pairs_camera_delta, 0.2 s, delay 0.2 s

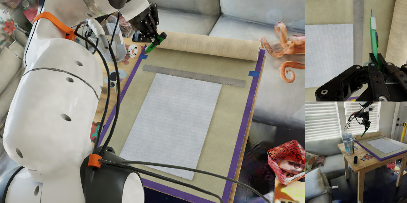R 10 -179 809, 41 44 79, 32 -89 33, 8. Camera 724, -22 -52 -82

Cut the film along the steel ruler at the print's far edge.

position x=+6 y=+11 z=+15 rotation rx=+0.1 ry=-0.2 rz=+0.0 grip=-7
